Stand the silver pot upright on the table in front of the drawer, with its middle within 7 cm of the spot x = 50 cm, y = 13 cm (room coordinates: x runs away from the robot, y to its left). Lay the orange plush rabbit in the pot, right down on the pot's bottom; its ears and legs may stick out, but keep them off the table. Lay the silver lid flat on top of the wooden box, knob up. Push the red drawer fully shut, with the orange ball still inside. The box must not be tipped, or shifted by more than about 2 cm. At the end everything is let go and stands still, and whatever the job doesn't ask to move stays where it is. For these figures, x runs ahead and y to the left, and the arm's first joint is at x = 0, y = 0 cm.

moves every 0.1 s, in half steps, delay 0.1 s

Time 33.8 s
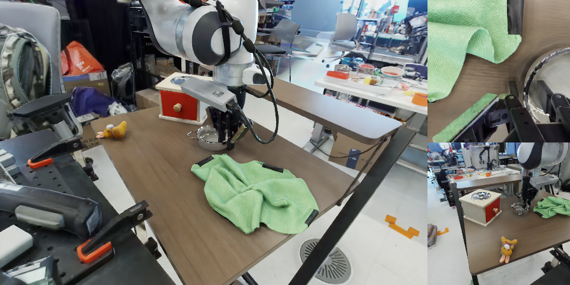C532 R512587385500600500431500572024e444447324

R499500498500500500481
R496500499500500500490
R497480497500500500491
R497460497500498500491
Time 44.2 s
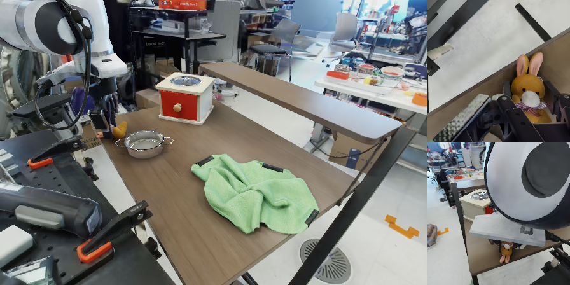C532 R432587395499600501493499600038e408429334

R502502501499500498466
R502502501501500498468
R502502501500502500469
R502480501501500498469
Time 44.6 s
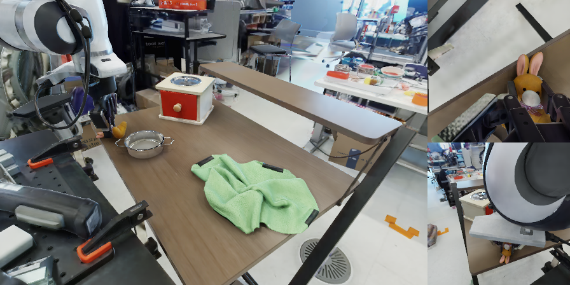C532 R432587395500600500492500600031e407429334

R504458501
R514432496502486492490
R522412488504472485490
R544422471506462481490
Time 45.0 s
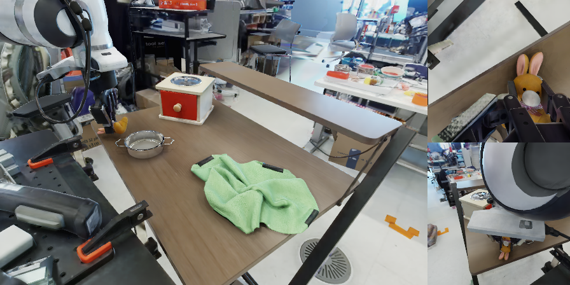C532 R433582397502600501490499599031e406426332

R561438455506458479490
R559460455507464483490
R568474453507464483490
R571482456509464484490
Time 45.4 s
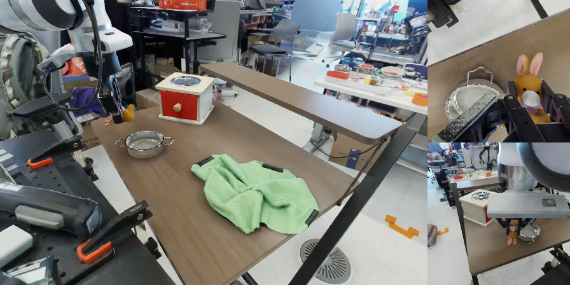C532 R442574392511599504473499596031e404420326

R570486460509464484490
R574492459509462484490
R579496458509462484490
R566498465508466486490
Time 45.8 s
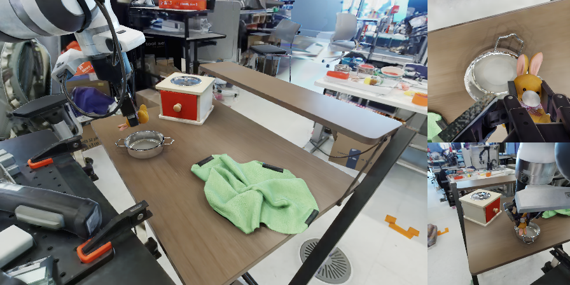C532 R454572386518598508458500591031e406419324

R551514475508472488490
R534532485507476492490
R514546494506482495490
R504556499502486499490
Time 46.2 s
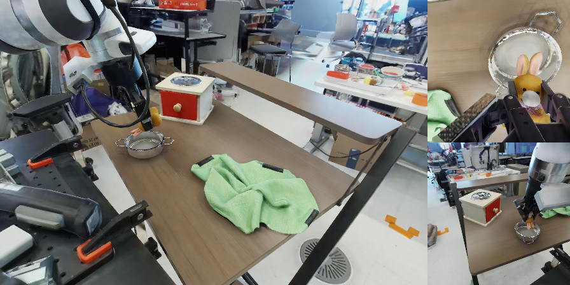C532 R462572381523597512449501586031e409420324

R496558499497490510490
R491554502492490519490
R498538508493492517490
R507530510493494517490
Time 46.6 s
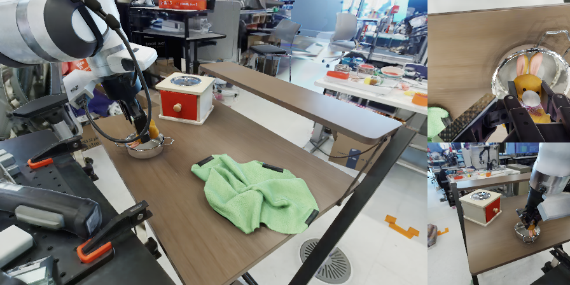C532 R460579378517598510447501584031e414423325

R505528512493494517490
R498530514491494516490
R498532514493494517490
R500528515496496513490
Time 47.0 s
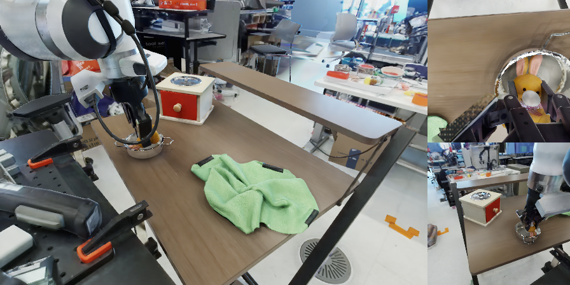C532 R460582378510599505446501584031e422424322

R500528515496496513490
R500530515496496515490
R499528516496496513490
R501524517499498510490
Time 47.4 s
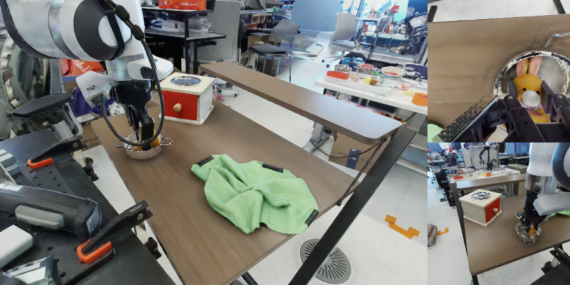C532 R460584377504600500445502584031e426426321

R503520518500498506490
R501516517503498505490
R501514517
R500512515
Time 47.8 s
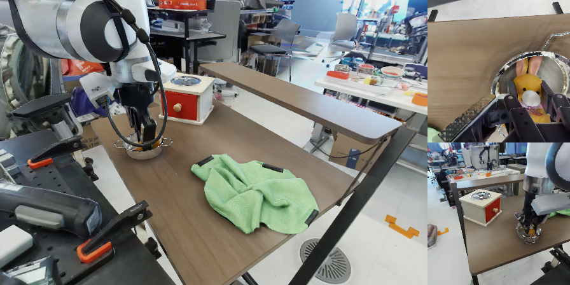C532 R460585377502600499445502584031e427427321

R500512515
R502510513
R502508509
R500506506
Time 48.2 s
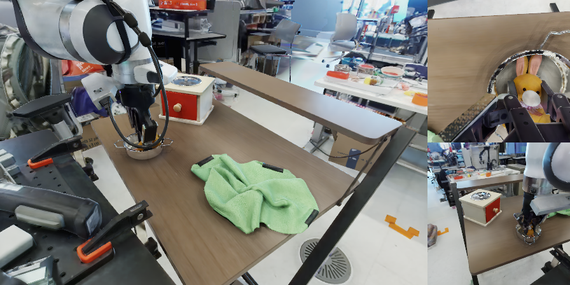C532 R460586379500600500444500583031e429428321

R499504504
hold
hold
hold
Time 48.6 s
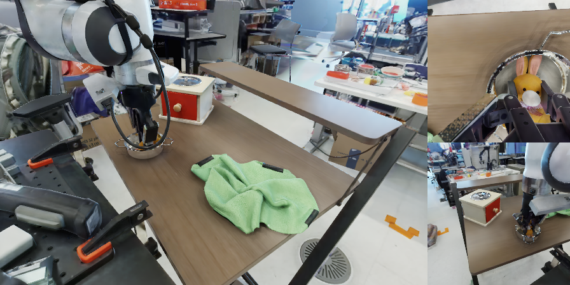C532 R460587379500600500444500583031e429429322

R500500500500500500517
R500500500500500500517
R498478499500500500517
R500456500500500500510
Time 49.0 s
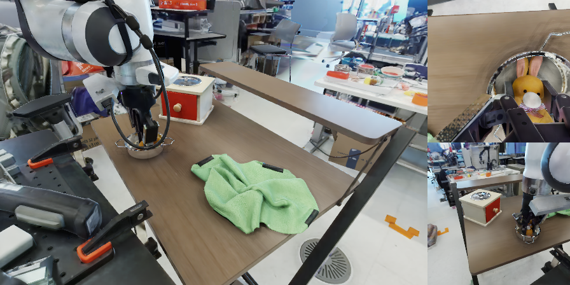C532 R460587379500600500444500583042e429429321

R501416496500500500509
R501380490498500499508
R485360460498500499526
R464352431497500497520
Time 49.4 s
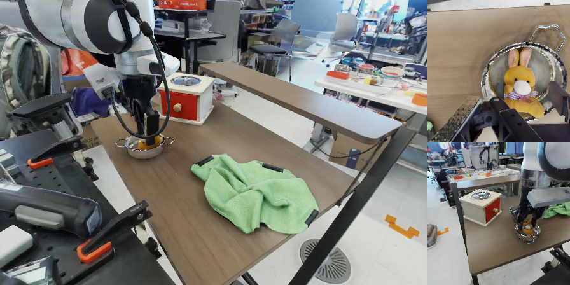C532 R460580382499600502444498583057e427425318

R447372405497500497530
R438394392497500497521
R451428411496500499512
R468454432
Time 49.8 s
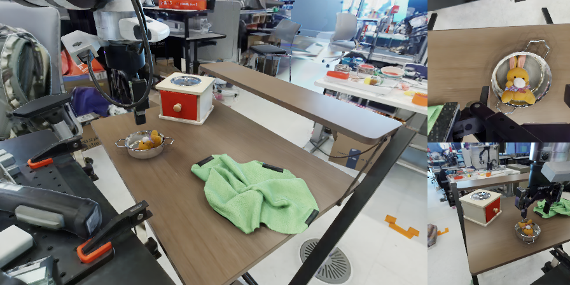C532 R456564375499600502444498583087e419414307

R482472453
R489484468
R491488472
R494488479
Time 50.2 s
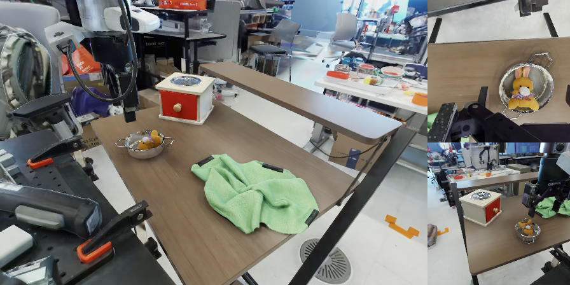C532 R453561370499600501444499583088e414410303

R498488487
R498490493
R501494498
hold
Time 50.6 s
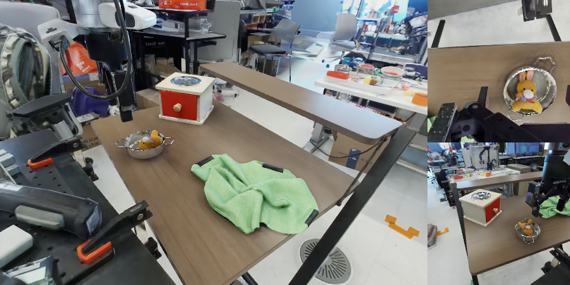C532 R452559368500600500444500583088e412409301

hold
R501504502
R501504502
R501504502
R501504502
R501504502
R501504502
R501504502
R501504504
R501504504
R501504504
R501502504
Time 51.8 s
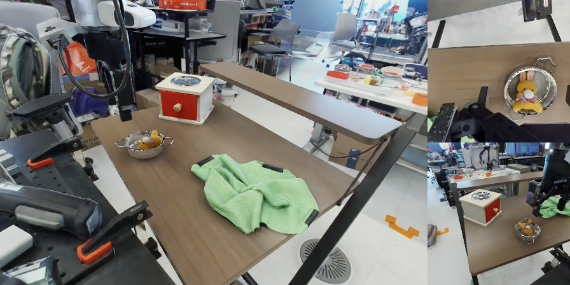C532 R452559367500600500444500583088e412409301

R503502505
R503500505
R503500505
R501500504
hold
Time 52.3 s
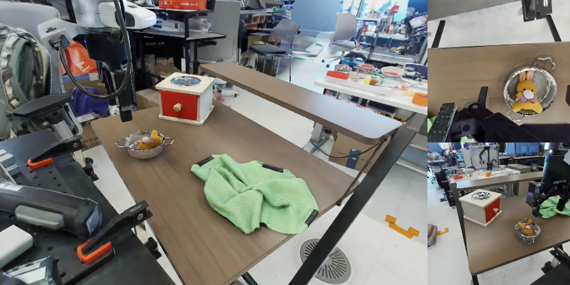C532 R452560368500600500445500583088e412409301

hold
hold
hold
hold
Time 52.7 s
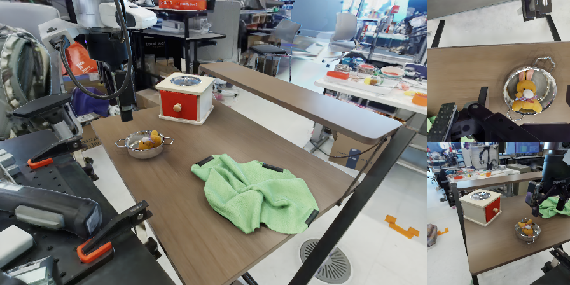C532 R452560368500600500444500583088e412409301

hold
hold
hold
hold
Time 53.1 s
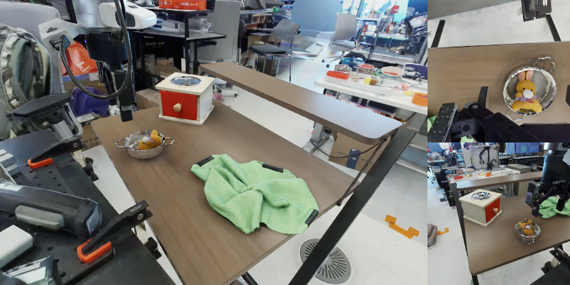C532 R452560368500600500444500583088e412409301

hold
hold
hold
hold
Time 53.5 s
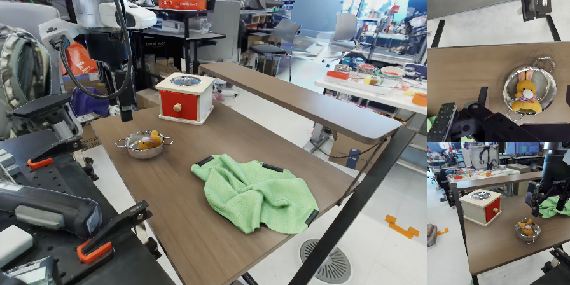C532 R452560368500600500444500583088e412409301

done
